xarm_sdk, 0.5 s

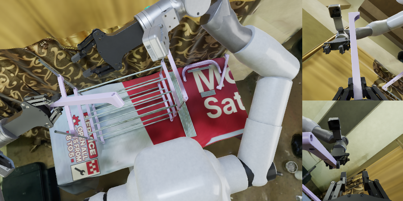R 319 134 844, -29 95 -10, 62 27 73, 30. L 284 220 768, 20 -96 21, -60 -30 -74, 13. Camera 121 44 1231, 23 -6 -97, -25 -97 0
right.set_servo_cartesian([319.1, 134.0, 844.4, 97.5, -42.3, -167.9])
right.set_gripper_position(354)
left.set_servo_cartesian([284.4, 220.0, 767.8, -73.9, -39.5, -178.3])
left.set_gripper_position(153)

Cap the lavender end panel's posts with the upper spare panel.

right.set_servo_cartesian([263.0, 125.4, 815.6, 89.2, -43.2, -151.0])
right.set_gripper_position(359)
left.set_servo_cartesian([262.9, 204.6, 782.4, -65.3, -37.0, -189.1])
left.set_gripper_position(0)
